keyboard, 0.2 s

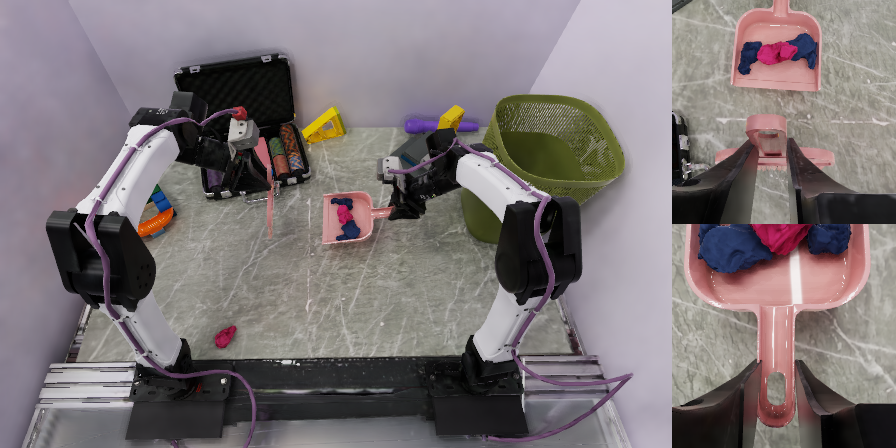R 148 743 487, -73 68 3, 2 -3 100, 26. L -131 620 481, 91 42 4, 5 0 -100, 22. Camera 858, 2 86 52, 100 -2 0

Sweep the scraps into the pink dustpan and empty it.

R> d17 r25 s3 e5 x26 L> d3 f4 j3 x22
